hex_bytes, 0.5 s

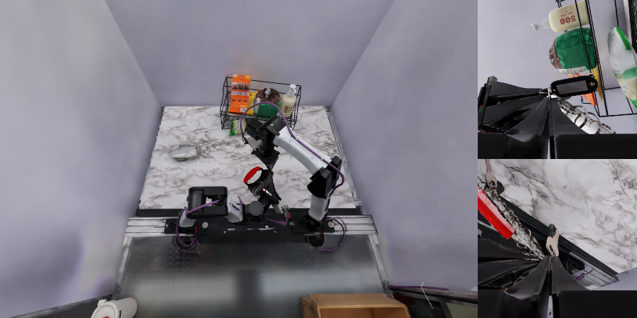R 142 753 378, 0 100 -2, 70 1 71, 3. L 149 777 339, 57 -6 82, -23 95 23, 1. Camera 956, 1 87 49, 100 -1 0

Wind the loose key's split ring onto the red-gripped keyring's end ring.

80B801805800800800FFF8027FF7FE7F97FA801FFF
